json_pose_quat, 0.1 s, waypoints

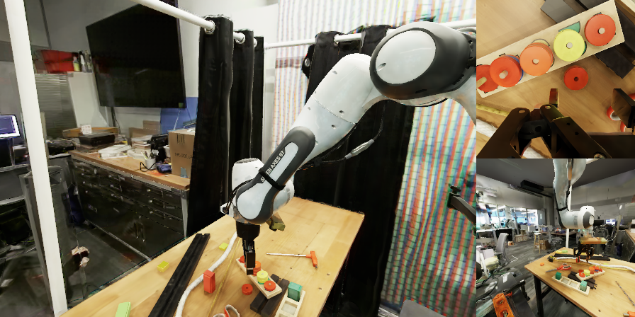R 575 25 93, -4 0 -100, -79 62 3, 55. Camera 136 468 606, 71 -65 -25, -68 -74 -1
{"arm": {"position": [0.575, 0.025, 0.093], "rotation": [0.020, 0.437, -0.899, -0.009], "gripper": 0.055}}

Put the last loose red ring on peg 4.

{"arm": {"position": [0.575, 0.032, 0.054], "rotation": [0.001, 0.500, -0.866, 0.002]}}
